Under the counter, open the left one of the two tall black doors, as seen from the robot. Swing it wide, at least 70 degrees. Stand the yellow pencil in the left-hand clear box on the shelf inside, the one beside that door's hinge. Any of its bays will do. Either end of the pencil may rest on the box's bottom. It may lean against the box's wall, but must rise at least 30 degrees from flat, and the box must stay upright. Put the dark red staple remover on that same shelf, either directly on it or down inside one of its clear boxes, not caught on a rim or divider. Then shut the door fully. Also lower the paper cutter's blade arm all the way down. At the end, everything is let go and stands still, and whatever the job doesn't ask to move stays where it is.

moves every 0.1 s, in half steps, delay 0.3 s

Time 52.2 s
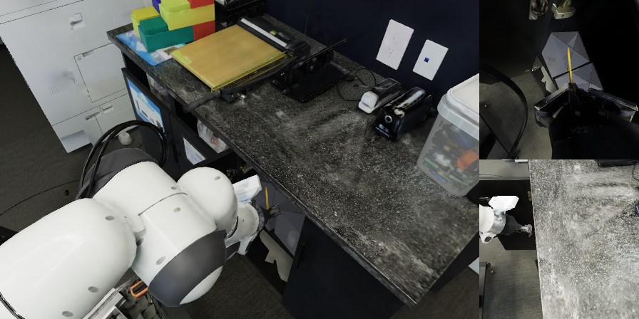C550 R520729393535577553588453511006e469597309

hold
R496500500
R496502500
hold
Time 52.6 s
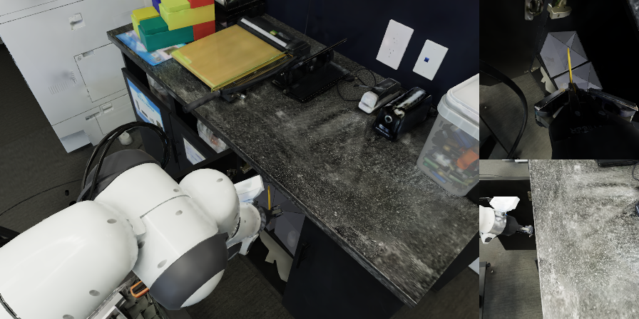C550 R521728392535577553588454509006e470597309

hold
hold
hold
hold
R502496499
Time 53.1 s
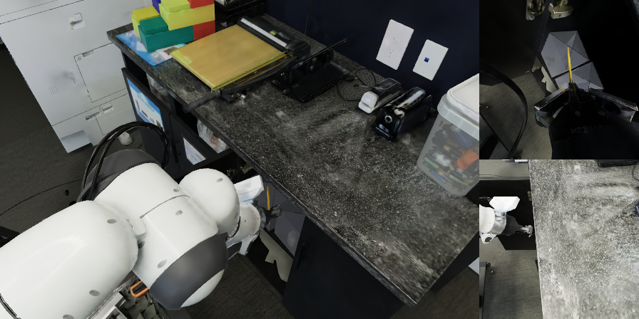C550 R520729392534578553589455509006e470597309

hold
hold
hold
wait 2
R504514499497498499494
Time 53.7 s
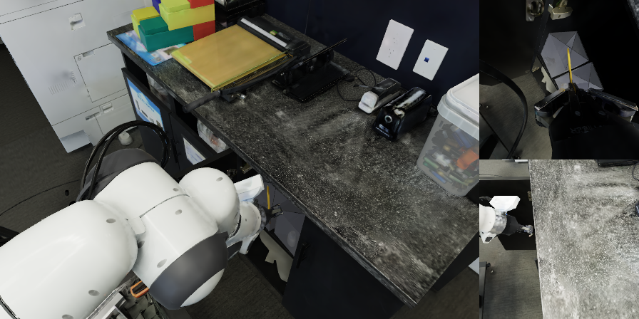C550 R520728393534578553589455509006e470596309

R507526502497494497494
R517528506491484488494
R529526515488474481494
R536524521488468473494
R538522528486464469494
R534522532487462466494
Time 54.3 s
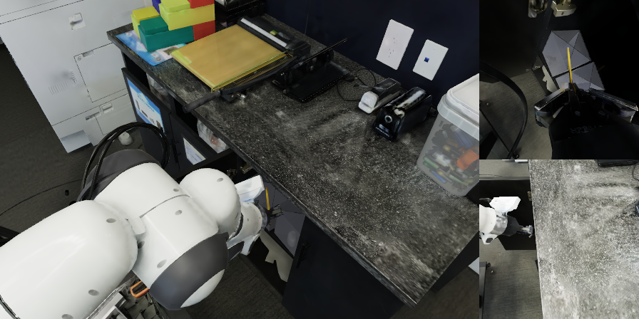C550 R521730392533579552588454514006e470597309

R530520534487460466494
R526518535487460466494
R522518536488460464494
R519516538490460463494
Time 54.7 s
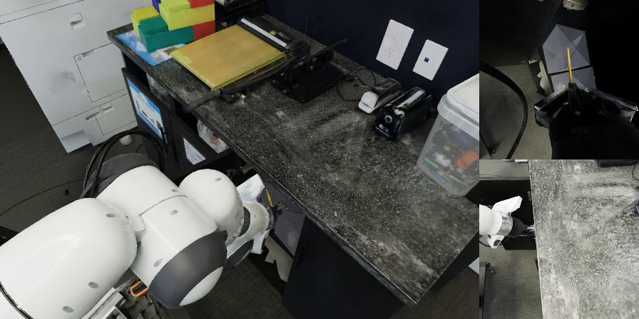C550 R525731394533578552578446531006e469599310

R513516540490460461494
R510514539492460460494
R509510541493462460494
R507508542495460459494
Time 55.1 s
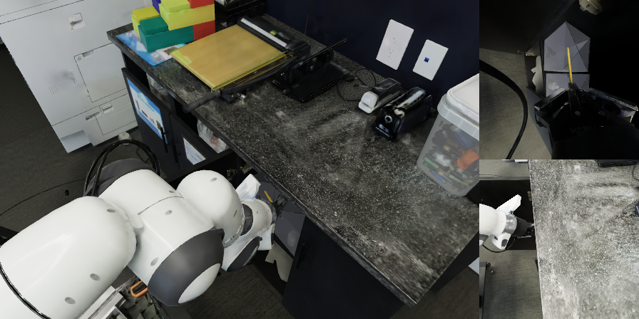C550 R528731398535577554562438549006e467603311

R507506542495460459494
R505506541495460459494
R505504541495460459494
R500504540495460457494
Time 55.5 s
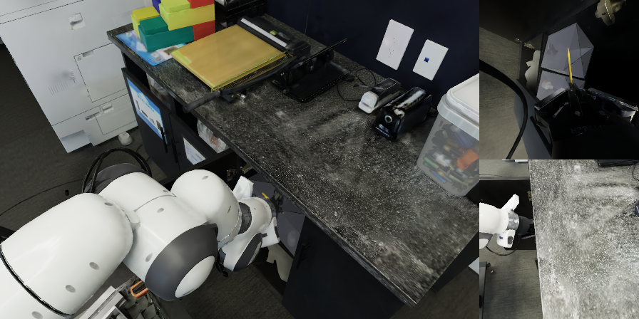C550 R529732401536575555542434562006e465607314

R498504541493460458494
R494502541491460459494
R491502540491460459494
R491498538491460459494
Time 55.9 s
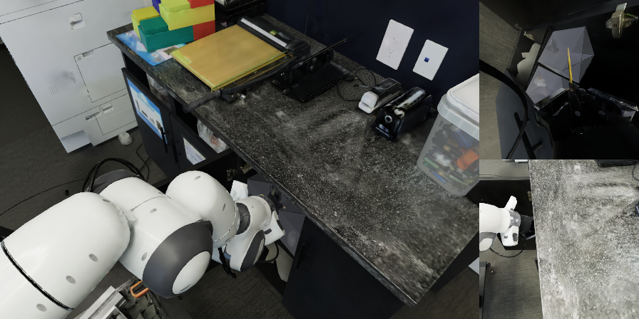C550 R530732405538572558519433572006e462611315

R489498534491460459494
R487496533489460459494
R486496531489460459494
R483496530487460460494
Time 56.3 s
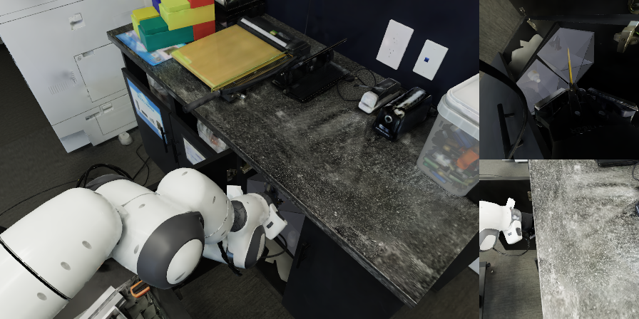C550 R529732408540571558496438578006e458613318

R483496530487460460494
R481498529487462460494
R481500529487462460494e477532507
R478506527487462460494e476536505
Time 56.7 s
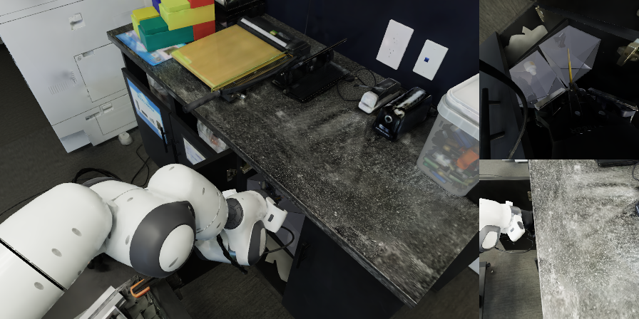C550 R529731410542569559473448581006e455615320

R478510527487462460494
R476516526485464461494
R476520526484464459494
R476526528484464459494
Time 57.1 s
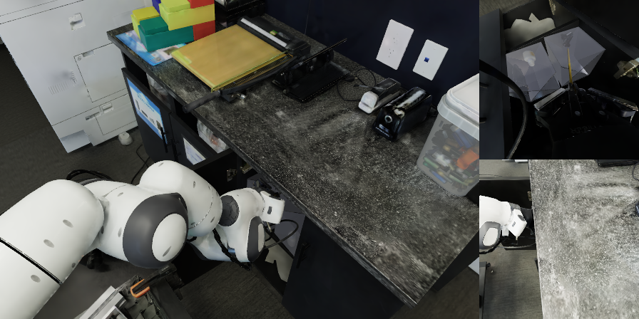C550 R528730412543569559452462579006e451616322

R475534529485464461494
R476542526488466464494
R479548523491470469494
R482540522495476476494e494574472
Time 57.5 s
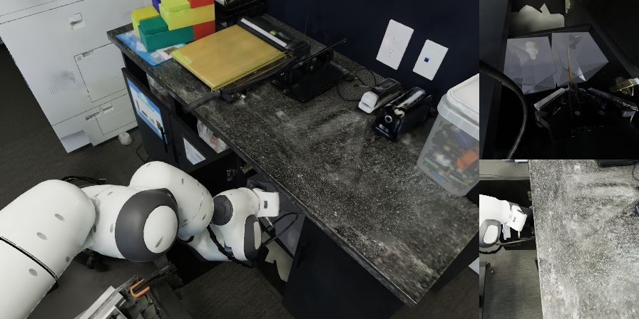C550 R526732414545568558436480574006e447620324

R484528519501484485494
R486516520503488490494
R492508518503492492494
R495506515504494494516
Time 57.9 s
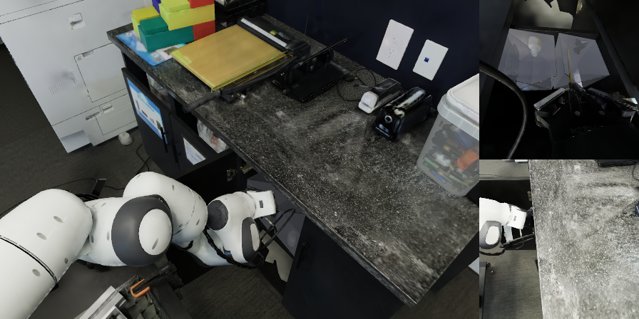C550 R525737415546566559426493567006e445626323

R494506513504496494516
R491508510502496495515
R490506508502496495506
R492502507
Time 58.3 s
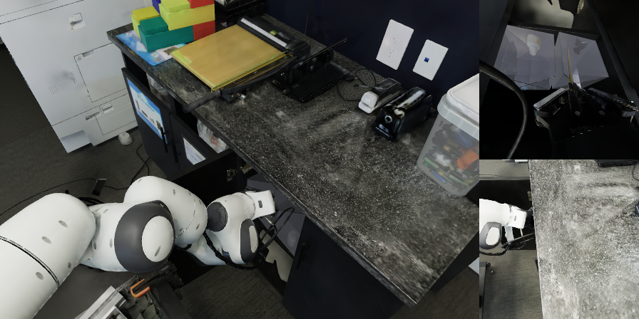C550 R524738416547565560424494565011e445629321

R498498505
R499494503
R500494500
R501496497
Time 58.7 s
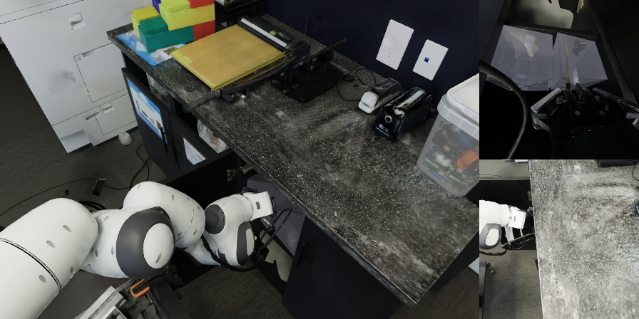C550 R523739417547564561424494564022e444632320

R501496497
R501496497
R501498497
R500498496
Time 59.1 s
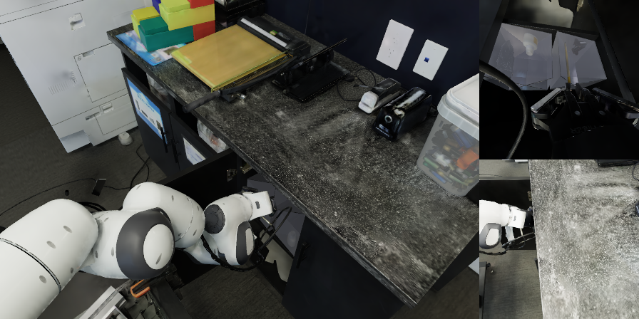C550 R523739417547563562423495564021e444632320

R500500496
R500500496
R500500496
hold
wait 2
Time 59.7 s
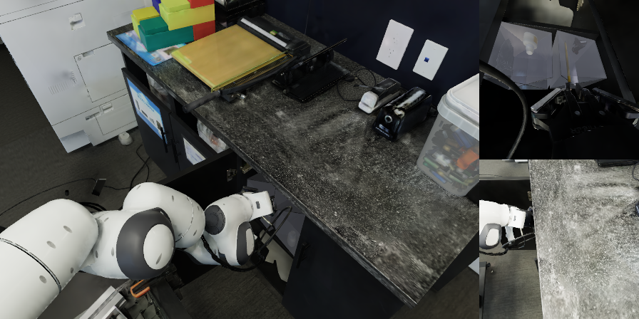C550 R523739417547563562423495564021e444632320

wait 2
R489500487
R479502474
R474500459497500503500
R471498451493498505500
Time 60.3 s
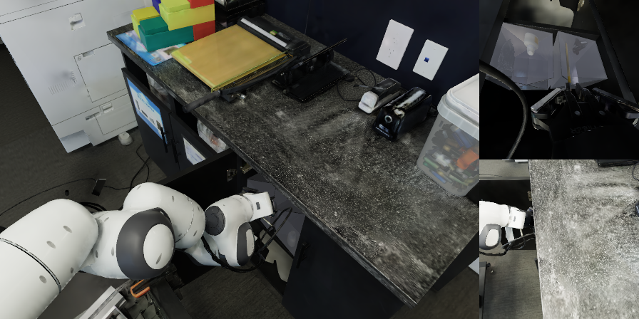C550 R523739417547563562423495564021e444632320

R474474442486496509500
R472452438480492514500
R466430438476486515500
R463414435475484518500
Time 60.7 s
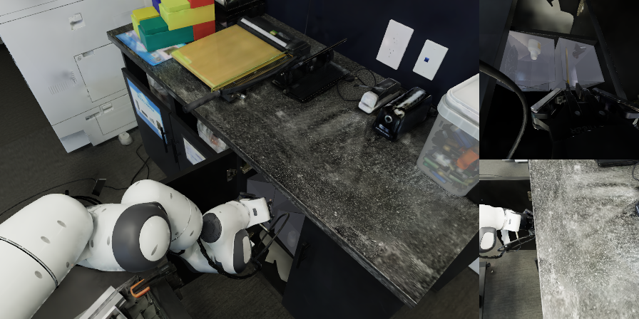C550 R521740411547564562423495564021e444627322

R456402418471486519500
R447398400469490520500
R432392393466500523478
R416386395464508529478e495274459
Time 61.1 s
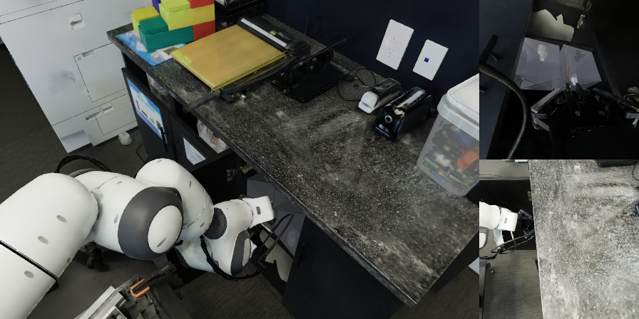C550 R519732403541571557421497561021e450609324

R383384422464526535481e454274462
R358380447462538542491
R338380473464552546500
R328384492465562548500
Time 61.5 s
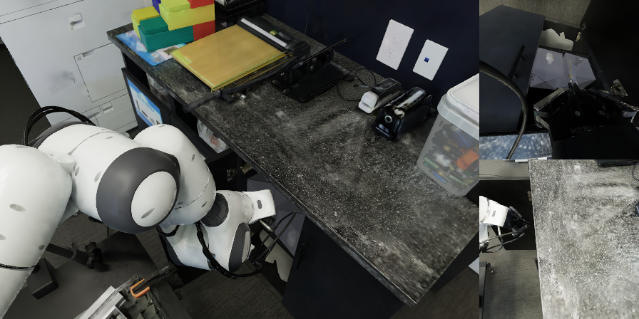C550 R514719391535581547422497563005e451584322

R330386502466570547500
R341390509468576546500
R360406525474586540500e414428470
R377420542479596536500e436460483
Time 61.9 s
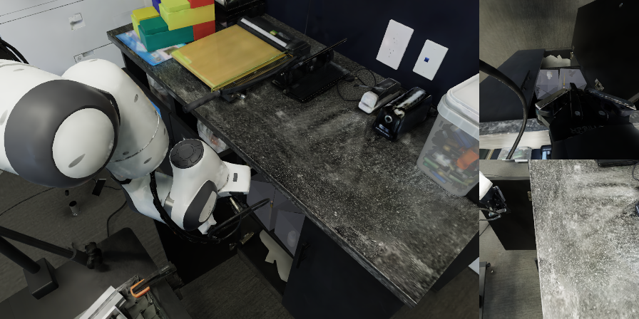C550 R492703389525594524442494581000e437558319

R406450569488606526500
R426474594494614519500
R438496613498616511500
R445512626499618509500
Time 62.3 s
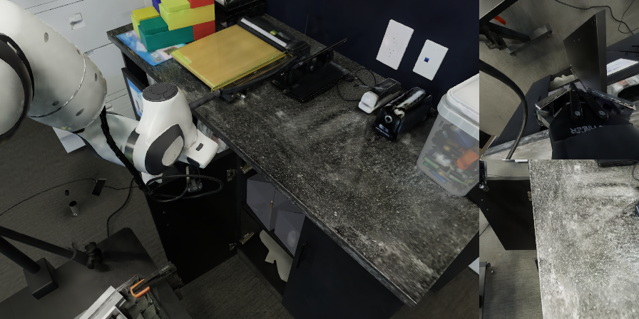C550 R468690392510599505482497598000e422546316

R453528625498610507500
R459536618498600505500
R479564591497576503500
R495588566496554501500
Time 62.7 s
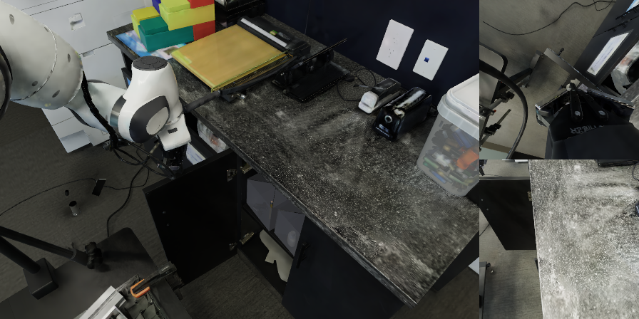C550 R456687403503600501533498594000e415548318

R509594541496532501500
R516592526496518500500
R516560526500510500500
R516532530502506499500
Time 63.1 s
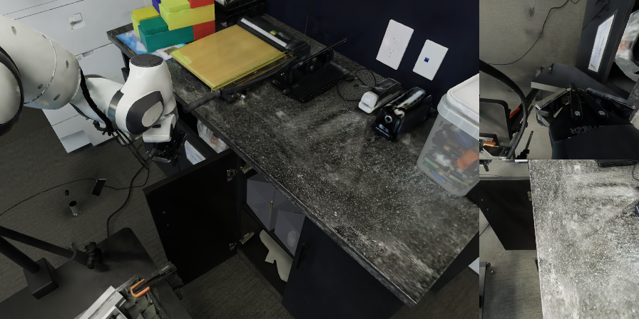C550 R449695415500600501570499572000e411559326

R512510532503506501500
R510498533503504501500
R509496529
R507498525
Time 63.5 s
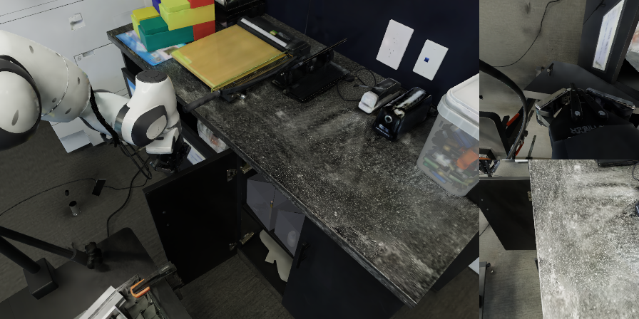C550 R450705414501600498573501569000e411567330

R505502519
R500504513
R498504507
R495502504
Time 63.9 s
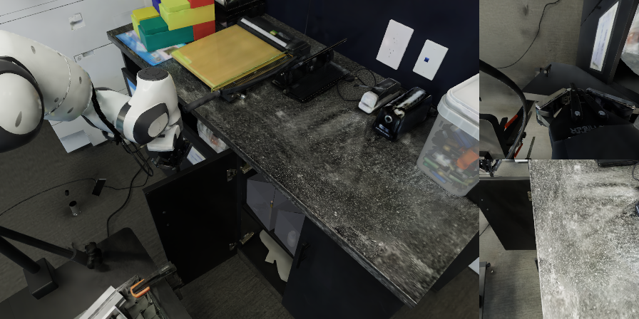C550 R451704417501600500573499568000e411568330

R496500500
hold
R499498496
R499498496
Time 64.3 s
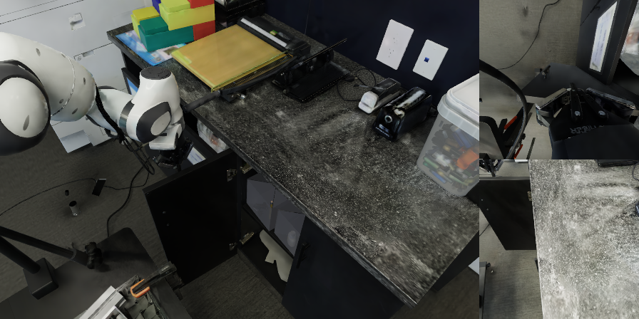C550 R451705419501600499574500567000e412570331

R501498497
R501498497
R501498497
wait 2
R499498498
R499498498
R499498498
R499498498
R499498498
hold
R504498488
R511498479500498500500
R517498470
R521496464502494499500
R522494462502490499500
R522492462504486499500
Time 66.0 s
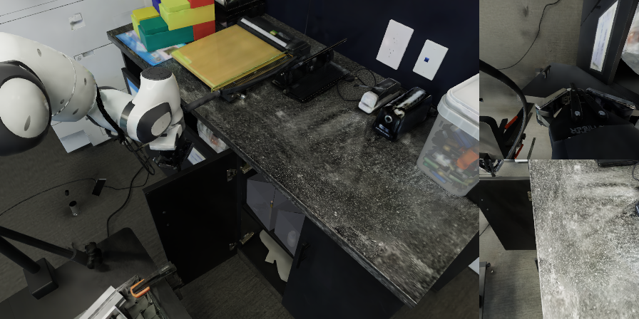C550 R451705418500600499574500567000e412570331

R525494454504478499500
R531494446503470497500
R534494438501464497500
R537494435500462496500
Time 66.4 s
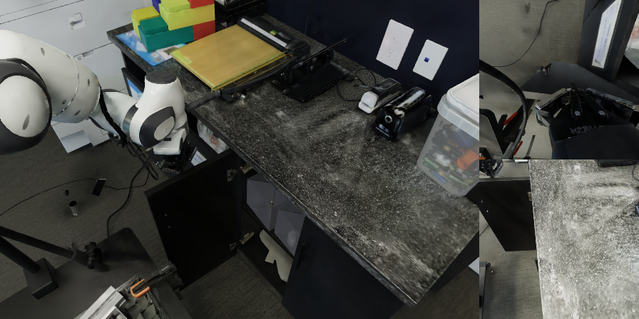C550 R454705413500600498572502569000e414567330

R538494432500462496500
R539494434500462496500
R542494435500462494500
R542494437502460493500
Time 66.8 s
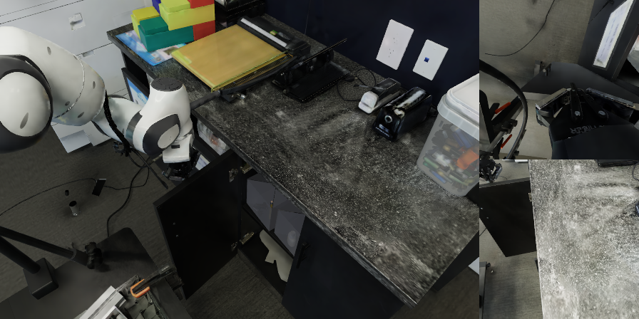C550 R458705407500600498561502579000e416564328

R546494440502460493500
R546494442502462493500
R550494445502462493500
R553492448502462493500
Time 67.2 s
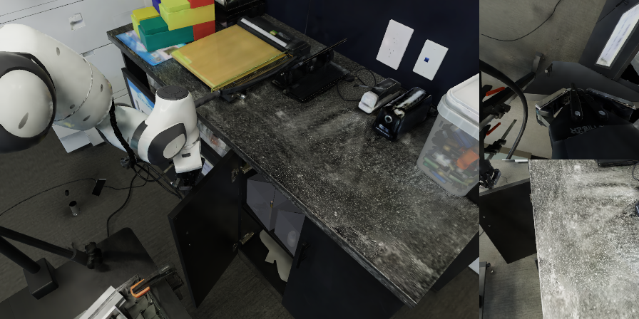C550 R464705399502600497547502588000e419560326

R554492452502462495500
R556492455502464495500
R559494458502464493500
R561494462501464491500
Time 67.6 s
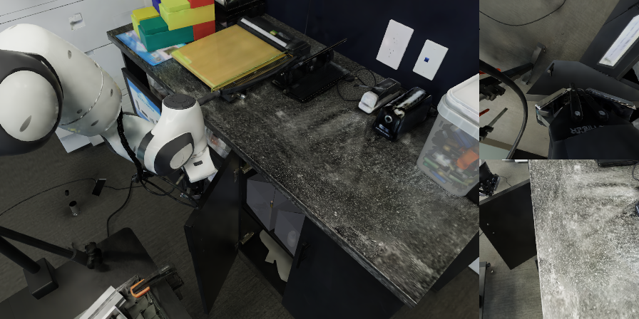C550 R471705392504600497532501595000e423558324

R561496464501464487500
R563498468502464482500
R564498472502464478500
R567500473502464476500
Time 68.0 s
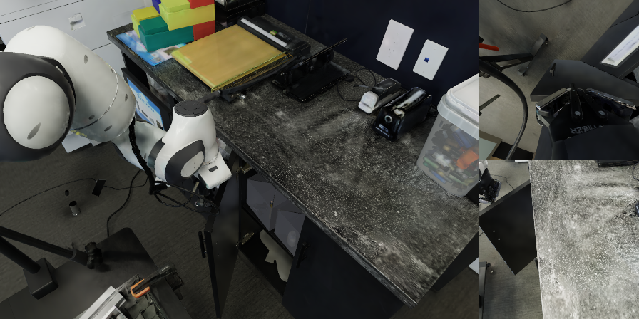C550 R479705386506600498517501599000e428557322

R571500478501464474500
R575502483502462471500
R577506490502462471500
R580510496503462469500
